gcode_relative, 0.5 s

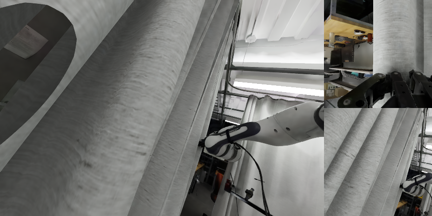R 601 -506 507, 68 -59 -43, 65 76 -1, 13. Camera 309 377 484, 66 -73 20, -73 -55 41

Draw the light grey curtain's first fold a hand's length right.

G91 G1 X17.2 Y-89.2 Z-0.8 A-0.1 B0.0 C-3.5 S0.3
